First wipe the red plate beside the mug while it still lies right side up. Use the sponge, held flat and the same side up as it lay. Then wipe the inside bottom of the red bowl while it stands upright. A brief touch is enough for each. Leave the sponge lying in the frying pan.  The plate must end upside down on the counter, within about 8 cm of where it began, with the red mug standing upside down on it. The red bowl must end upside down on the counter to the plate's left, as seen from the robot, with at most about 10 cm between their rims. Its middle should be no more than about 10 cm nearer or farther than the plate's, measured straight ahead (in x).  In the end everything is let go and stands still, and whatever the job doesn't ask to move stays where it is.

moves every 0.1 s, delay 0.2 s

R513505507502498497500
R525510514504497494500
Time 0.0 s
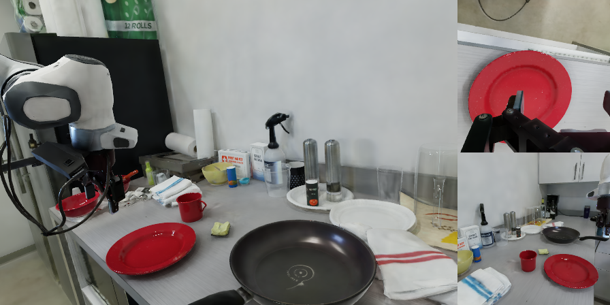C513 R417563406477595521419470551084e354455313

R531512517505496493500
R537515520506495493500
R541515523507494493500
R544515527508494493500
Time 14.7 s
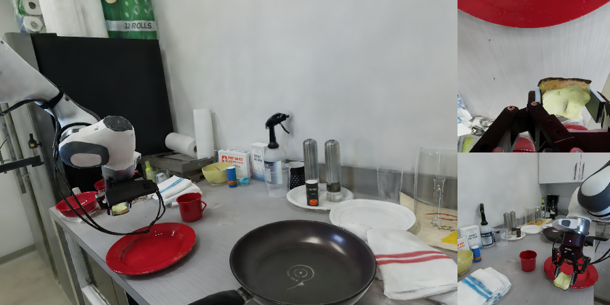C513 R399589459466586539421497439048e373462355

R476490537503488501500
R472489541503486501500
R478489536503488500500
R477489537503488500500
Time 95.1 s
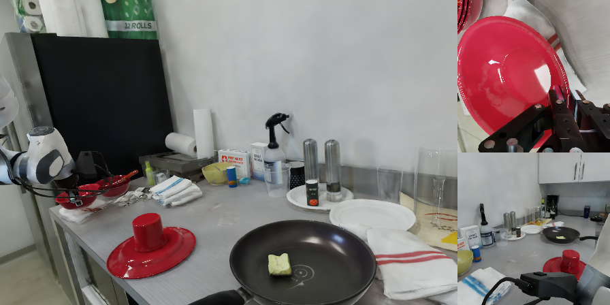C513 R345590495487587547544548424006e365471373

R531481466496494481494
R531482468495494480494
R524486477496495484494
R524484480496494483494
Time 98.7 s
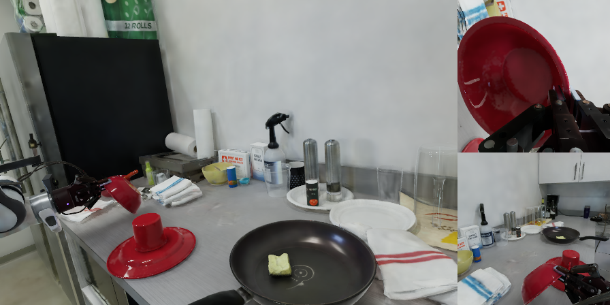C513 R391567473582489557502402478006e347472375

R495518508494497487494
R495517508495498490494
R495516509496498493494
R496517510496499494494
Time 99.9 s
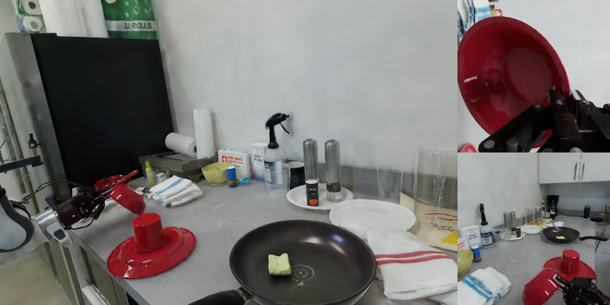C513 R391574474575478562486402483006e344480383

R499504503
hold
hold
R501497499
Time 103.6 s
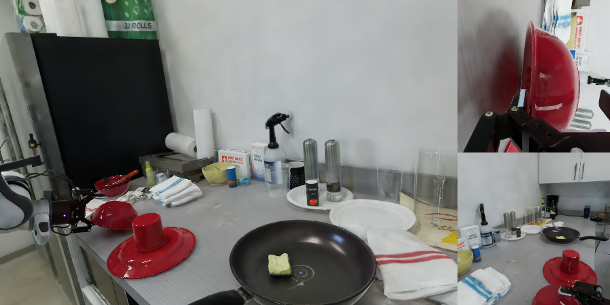C513 R385590471571531563523405520079e352469371

R500521503492503510500
R500518504494502509500
R500517504494502508500
R500515504495503506500
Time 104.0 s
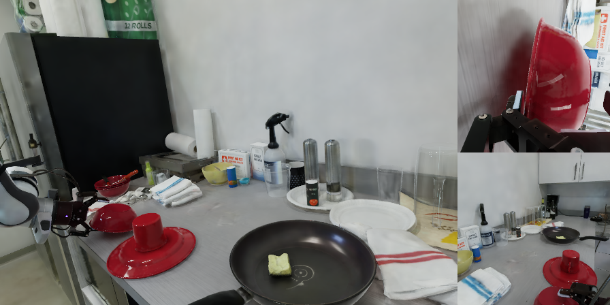C513 R385595470568542560532409528085e354468370

R501513505496503505500
R500511505497503504500
R500510505498502504500
R496510502498502503500
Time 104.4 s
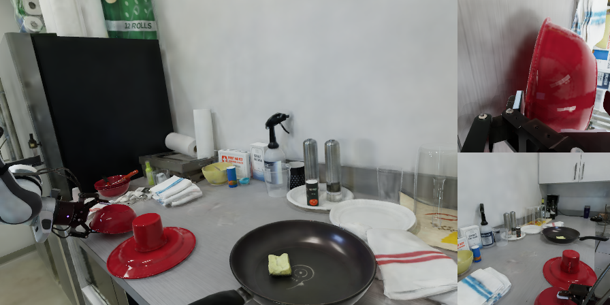C513 R385597470567547558535412531085e355468370

R492509498499503503500
R489509495499503503500
R487509491499503503500
R484507486499503502500
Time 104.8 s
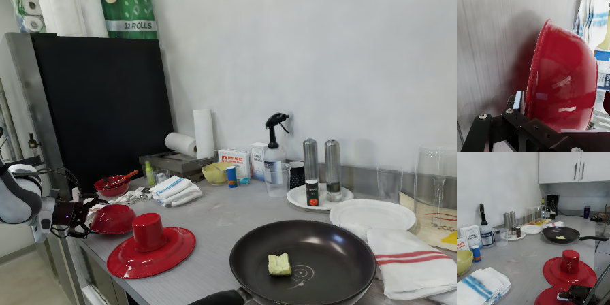C513 R384598470566548558536412532085e355468370

R481505482499503501500
R480493481500503501500
R481481480501503500500
R485463483501503500500
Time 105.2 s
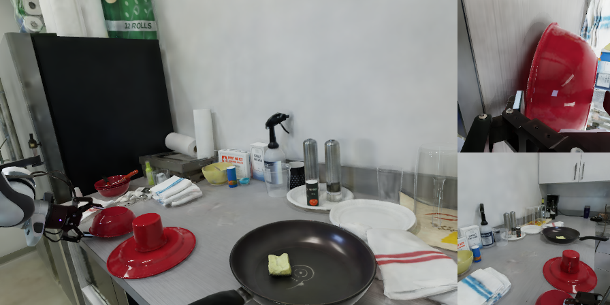C513 R378600467565550557537414534085e354468369

R489449484501503500500
R495458488500503500500
R499473490
R501490491
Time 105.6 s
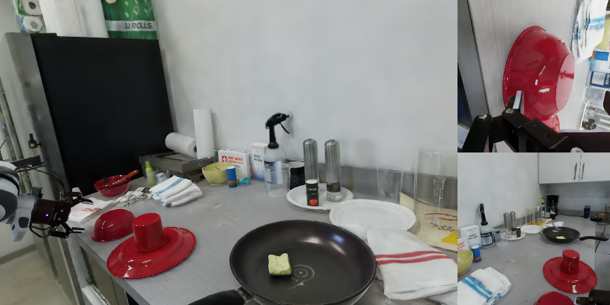C513 R373591464565550558537413533085e353464362

R500502493499503501500
R500507495498503502500
R499506498
R498504501
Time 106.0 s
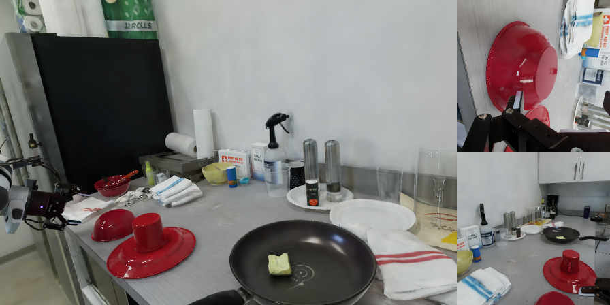C513 R373585461566549557537413532085e353461356

R498503503
R498502504
R499502504
R499502504
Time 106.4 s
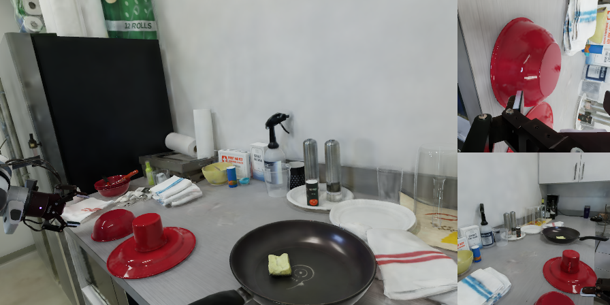C513 R373585460566550556538413532085e353461356

R499502504
R500502503
R500501502
hold
hold
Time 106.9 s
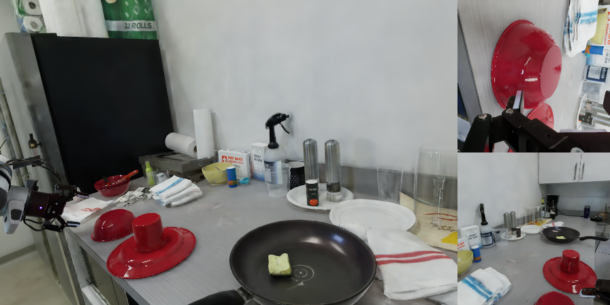C513 R373586461566550556539414532085e353461356

hold
hold
hold
hold
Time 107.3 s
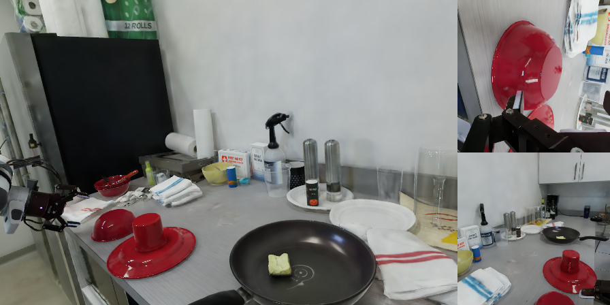C513 R373586462566550556539414532085e353461357

hold
hold
hold
hold
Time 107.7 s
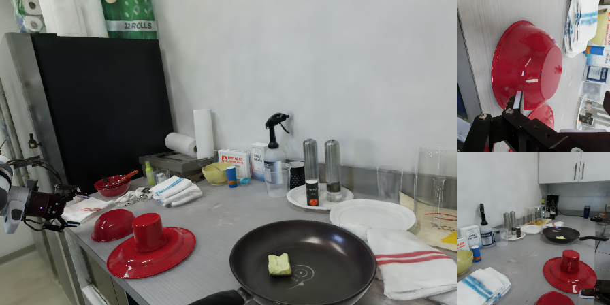C513 R373586462566550556539414532085e353461357

hold
hold
hold
hold
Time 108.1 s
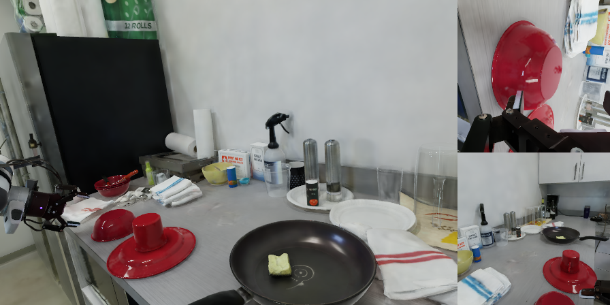C513 R373586462566550556539414532085e353461357

done
